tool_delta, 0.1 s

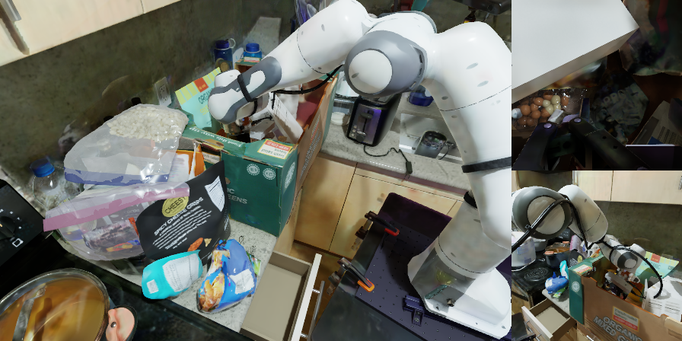R -23 659 679, 20 92 -35, -36 -26 -89, 76. Camera 727, 0 68 73, 100 0 0

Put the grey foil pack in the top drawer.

R499499523499499493501
